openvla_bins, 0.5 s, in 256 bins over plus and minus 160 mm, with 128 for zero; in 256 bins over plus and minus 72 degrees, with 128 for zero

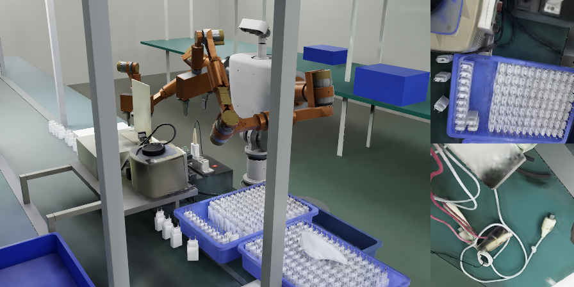R -382 -94 2263, -2 94 34, -97 -10 20, 84. L -77 -132 1738, -6 84 54, 72 -33 60, 84. Camera 933, 0 -94 -34

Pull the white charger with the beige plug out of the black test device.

128 128 128 128 128 128 254 168 109 142 128 149 114 252
